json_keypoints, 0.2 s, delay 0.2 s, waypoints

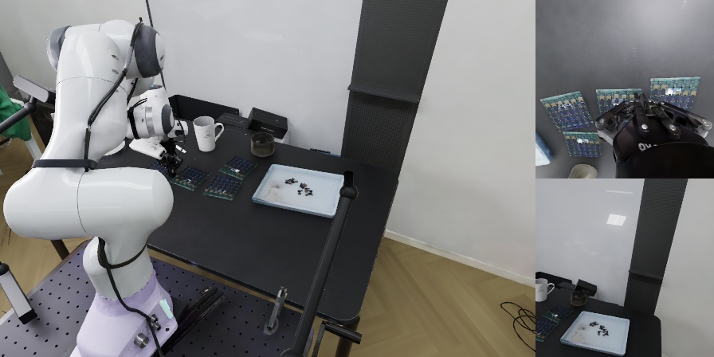R 544 312 35, -2 -2 -100, 14 99 -2, 9. Camera -285 -437 862, 71 31 -63, 39 -92 -1
{"arm": {"points": [546.1, 313.9, 154.7, 542.3, 297.3, 35.1, 546.3, 325.7, 34.5]}}

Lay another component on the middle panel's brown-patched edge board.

{"arm": {"points": [551.5, 316.7, 146.8, 549.7, 306.5, 26.8, 552.1, 326.4, 26.8]}}
